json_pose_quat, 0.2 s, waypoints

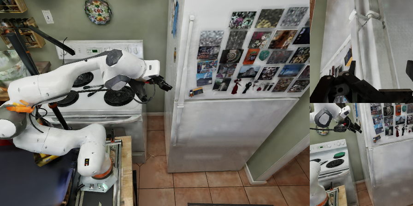R 380 232 377, 66 32 -67, -40 92 5, 79. Camera 242 -431 925, 8 69 -72, 99 -12 0
{"arm": {"position": [0.380, 0.232, 0.377], "rotation": [0.390, -0.178, 0.898, 0.103], "gripper": 0.079}}

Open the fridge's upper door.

{"arm": {"position": [0.387, 0.221, 0.366], "rotation": [0.399, -0.174, 0.897, 0.078], "gripper": 0.078}}
